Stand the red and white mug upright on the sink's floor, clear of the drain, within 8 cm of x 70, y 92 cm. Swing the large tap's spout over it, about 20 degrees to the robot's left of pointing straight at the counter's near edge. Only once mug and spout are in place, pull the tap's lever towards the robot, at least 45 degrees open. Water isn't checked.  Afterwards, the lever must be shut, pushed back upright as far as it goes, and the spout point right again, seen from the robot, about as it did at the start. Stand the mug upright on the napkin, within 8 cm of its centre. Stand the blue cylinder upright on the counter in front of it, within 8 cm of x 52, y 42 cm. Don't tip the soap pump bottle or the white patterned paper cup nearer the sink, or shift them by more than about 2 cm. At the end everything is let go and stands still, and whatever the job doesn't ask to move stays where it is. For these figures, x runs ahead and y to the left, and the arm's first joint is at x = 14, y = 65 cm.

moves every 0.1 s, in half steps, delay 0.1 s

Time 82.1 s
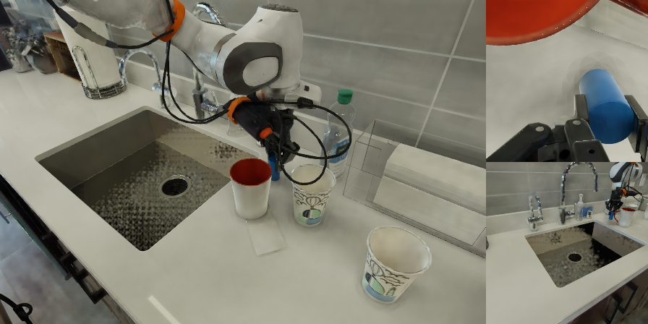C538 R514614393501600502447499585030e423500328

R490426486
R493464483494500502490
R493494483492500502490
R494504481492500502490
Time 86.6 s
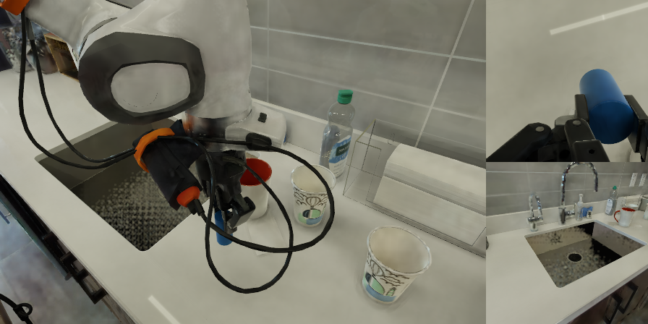C538 R486602331497600497443500582030e396472293

R468540461508492491490
R471540463506492492490
R477542471506492492490
R486540481507492494490
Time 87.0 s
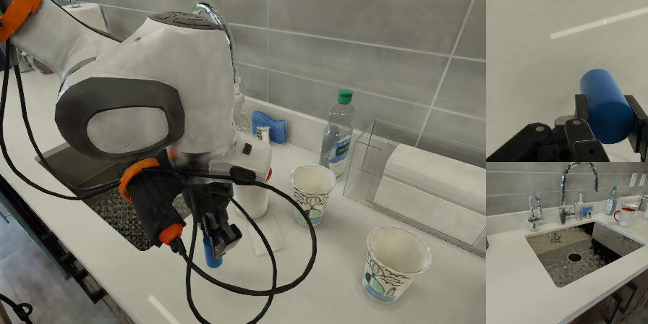C538 R482609326497600498442500582030e396472292

R495538489507492494490
R500528494507494494490
R506528498507496494490
R506528500507496494490
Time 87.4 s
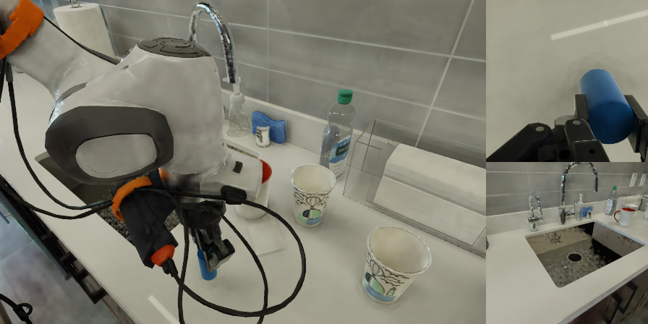C538 R480613324498600498441501581030e397472293

R507526502507496494490
R507526502505496496490
R507526502505496496490
R507526504507496496490
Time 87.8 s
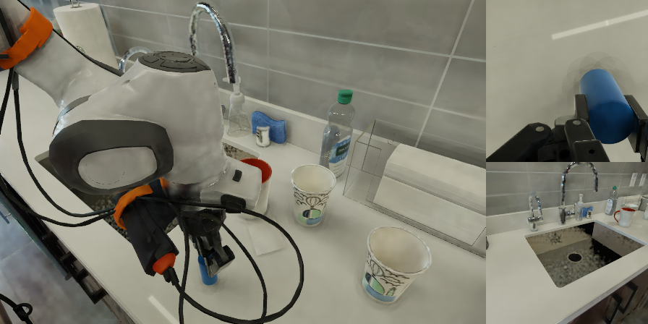C538 R480617324498600497441501581030e399473294

R508524506507496496490
R508518506507496494490
R508510506505496494490
R508506506505496494490
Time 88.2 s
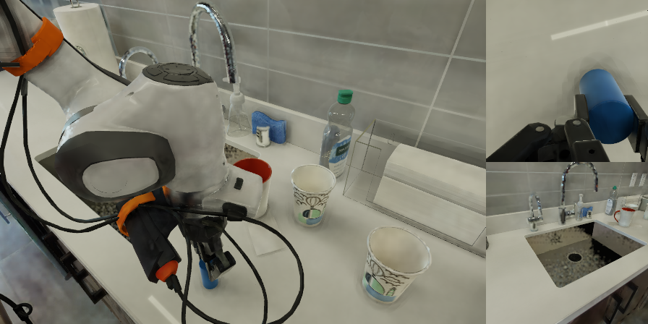C538 R480619324498600498441501581030e401473296

R506504507507496496490
R506502507507496494490
R504504505505496496490
R501504502
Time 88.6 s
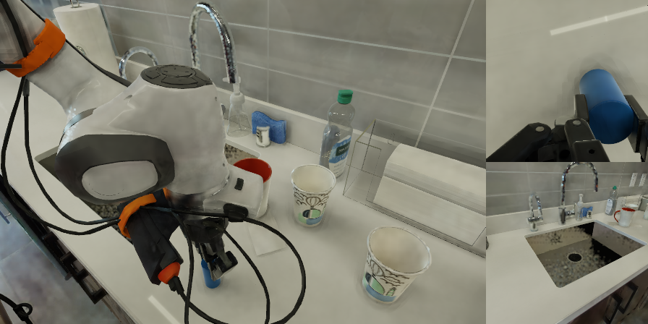C538 R481619324500600500440500580030e401474296

hold
hold
hold
hold
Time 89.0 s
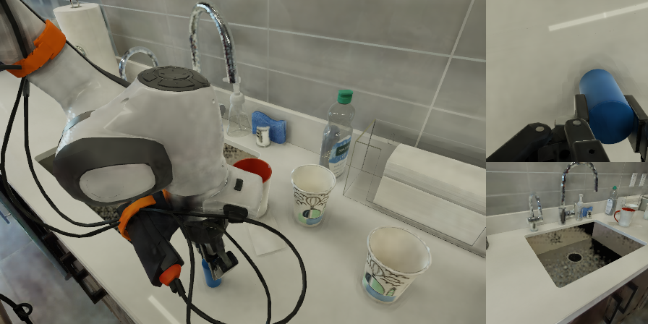C538 R481619325500600501440500580030e401474296

hold
R498502499500500500514
hold
hold
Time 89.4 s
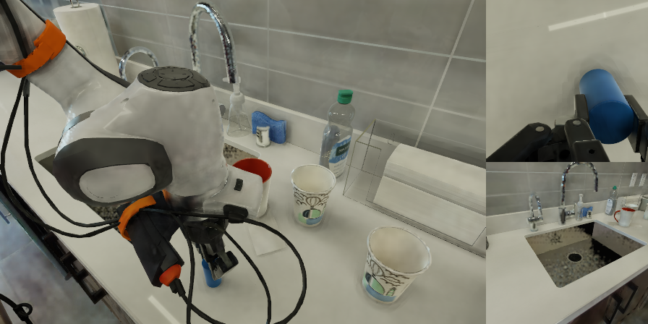C538 R481620324500600501440500580035e401474296

R500500500500500500496
R502496501500500500489
R503496503500500500490
R503496503
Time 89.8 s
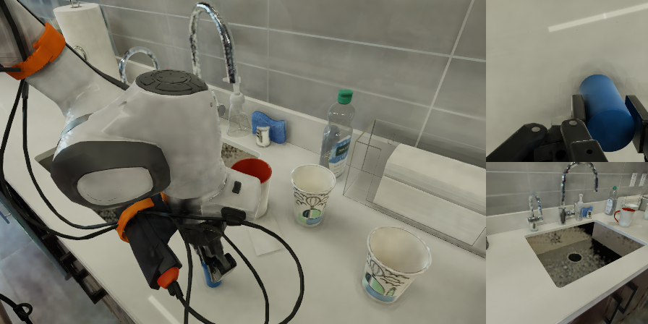C538 R481620324500600500440500580032e401474296

R503496503
R504496501
R504496501
R502496501
hold
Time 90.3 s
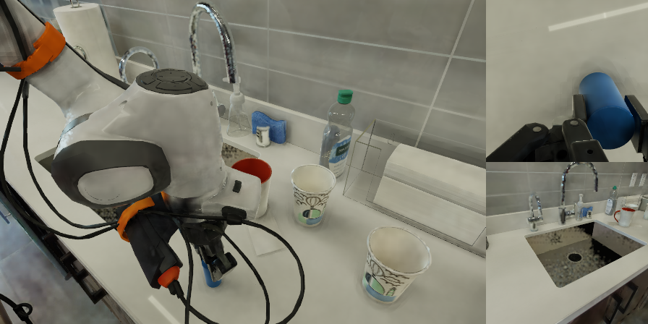C538 R481620324500600501440500580032e401474296

hold
hold
R498496499498500501520
R498492499498500501520
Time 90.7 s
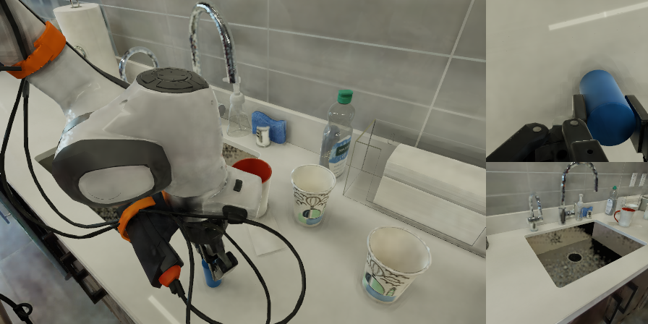C538 R481620325501600501440500580035e401474296

R498462499498500501517
R498432499498500501508
R495390497
R494358495
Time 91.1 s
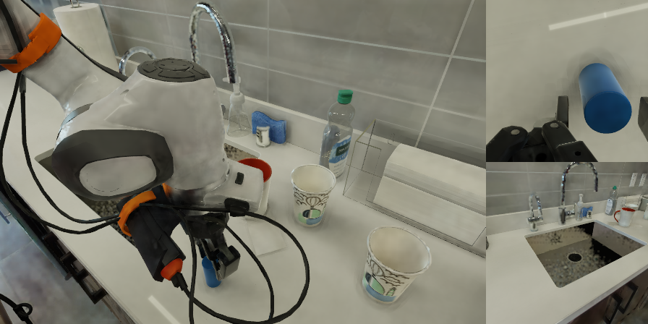C538 R482614326500600500438500579052e397472292

R491340490
R490334486
R487382485
R488434487
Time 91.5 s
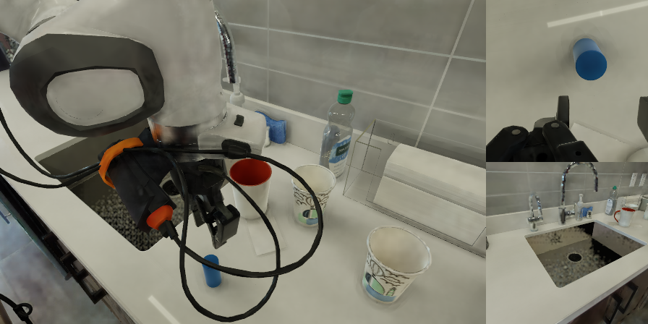C538 R482591326500600502438499578052e387470284

R488478489496506501500
R490502488494506502500
R493508490494504502500
R493508490494504502500
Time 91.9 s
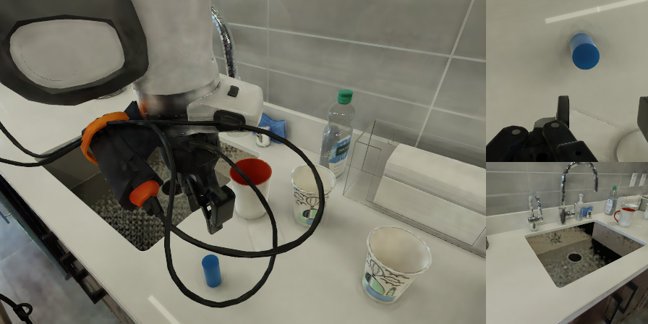C538 R482587325501600502439499579052e383470280

R493506491
R496504495
hold
hold
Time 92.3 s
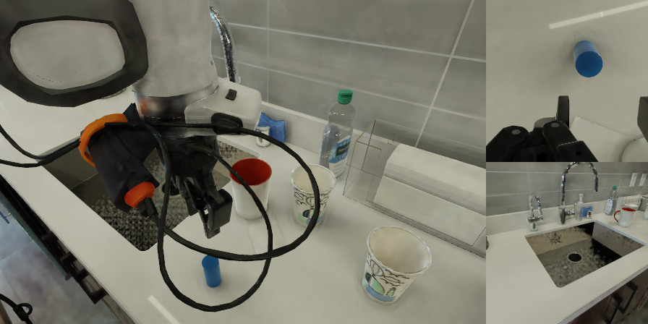C538 R481588324500600500440500580052e383470280

hold
hold
hold
hold
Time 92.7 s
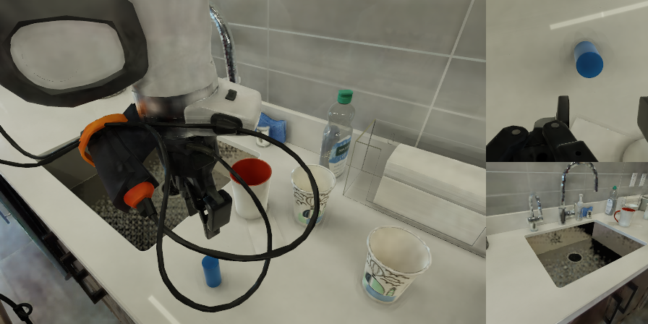C538 R481588324500600500440500580052e383470280

hold
hold
hold
hold
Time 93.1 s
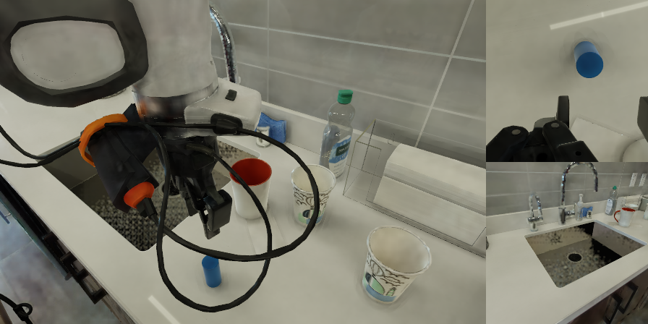C538 R481588324500600500440500580052e383470280

hold
hold
hold
hold
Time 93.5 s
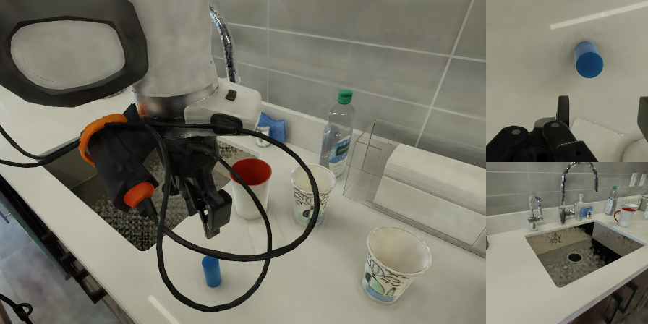C538 R481588324500600500440500580052e383470280

done
